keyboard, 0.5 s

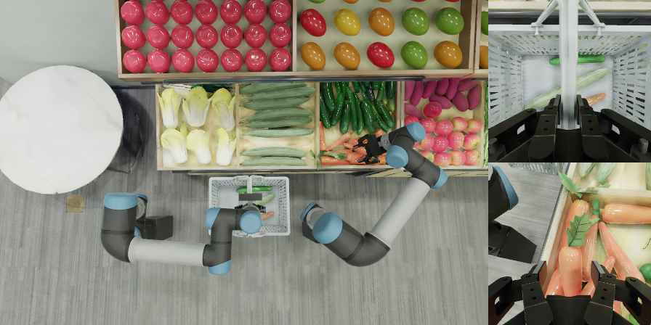R 530 1306 224, -43 89 -15, -25 4 97, 54. L 22 1256 -17, 0 98 18, 100 0 1, 17. Camera 1651, 0 99 14, 100 0 0

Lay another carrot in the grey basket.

R> a13 f27 s4 k1 q1 j2 L> x17
